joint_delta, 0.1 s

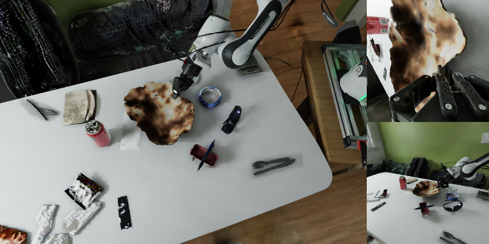R joints -50 78 55 -97 -42 170 -136, 746 75 46, 47 53 -71, -46 -54 -71, 11. Camera 674 623 881, 3 -46 -89, -100 -7 0

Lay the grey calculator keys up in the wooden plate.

R506489491499499506506489
